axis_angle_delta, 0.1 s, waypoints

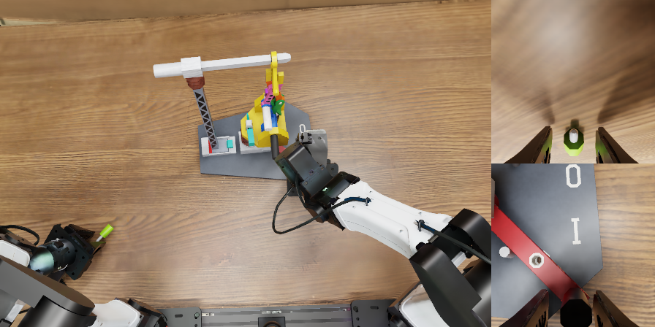R 313 -86 38, 54 -1 -84, -1 -100 1, 32. L 177 381 19, 36 -32 -87, 68 73 1, 31. Camera 34 27 900, 33 2 -94, -4 -100 -4

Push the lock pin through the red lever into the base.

right position: 0.0 0.0 0.0; rotation: -0.85 -0.20 -0.49 0.4; gripper: 3.2
left position: 0.0 -0.6 -0.3; rotation: -0.97 -0.03 0.23 1.5; gripper: 3.2
